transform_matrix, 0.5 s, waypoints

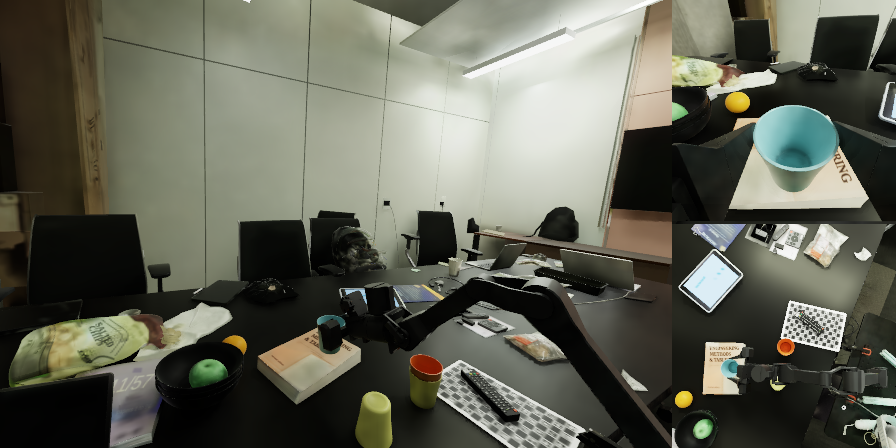R 595 218 154, 90 32 -29, 34 -94 1, 73. Camera -30 534 518, 89 -44 -13, -44 -90 6
matrix: 0.273 0.339 0.900 0.595 0.108 -0.941 0.322 0.218 0.956 0.009 -0.293 0.154; gripper: 0.073

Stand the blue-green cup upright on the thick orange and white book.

matrix: 0.277 0.345 0.897 0.620 0.106 -0.938 0.329 0.236 0.955 0.004 -0.296 0.125; gripper: 0.054
